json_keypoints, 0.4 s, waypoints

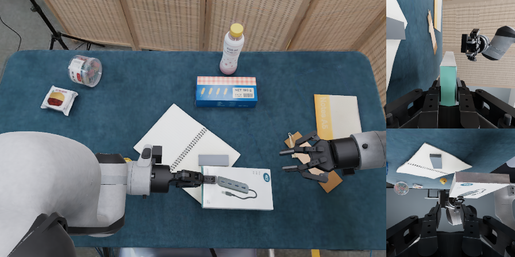R 414 -286 173, -5 94 -34, -100 -6 -2, 31. L 369 -81 124, -1 -99 -11, 1 -11 99, 20. Camera 232 -34 842, 37 0 -93, 0 -100 1
{"right": {"points": [420.0, -398.8, 213.1, 439.3, -284.5, 172.9, 388.0, -287.7, 172.1]}, "left": {"points": [370.1, 37.8, 136.9, 368.8, -83.6, 143.6, 368.6, -79.3, 103.9]}}

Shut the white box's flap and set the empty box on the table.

{"right": {"points": [433.9, -502.0, 252.1, 460.7, -407.5, 172.5, 381.9, -418.8, 172.3]}, "left": {"points": [343.4, -83.8, 144.6, 344.8, -201.9, 121.4, 344.7, -196.3, 101.8]}}
